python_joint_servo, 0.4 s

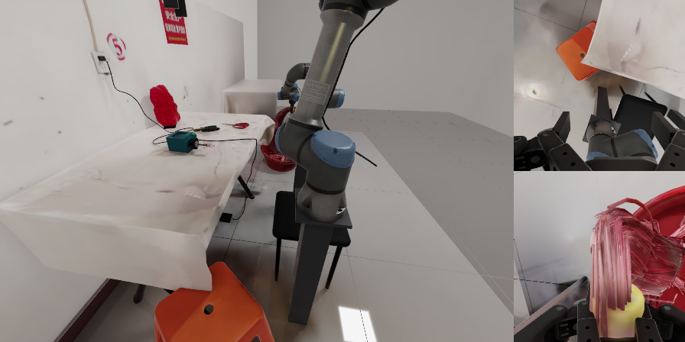R joints -163 -163 -54 -30 82 -248, 108 -1335 582, -2 -42 -91, 13 90 -42, 31. L joints -51 -73 -79 -117 90 20, 334 512 1215, 0 0 -100, 31 -95 0, 86. Camera 121 932 1159, 14 -84 -52, -99 -16 0
right.servo_j([-2.839, -2.841, -0.947, -0.515, 1.432, -4.329])
right.gripper.move(0.031)
left.servo_j([-0.892, -1.279, -1.386, -2.047, 1.579, 0.346])
left.gripper.move(0.086)

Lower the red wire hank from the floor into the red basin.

right.servo_j([-2.842, -2.844, -0.935, -0.506, 1.427, -4.324])
right.gripper.move(0.000)
left.gripper.move(0.087)
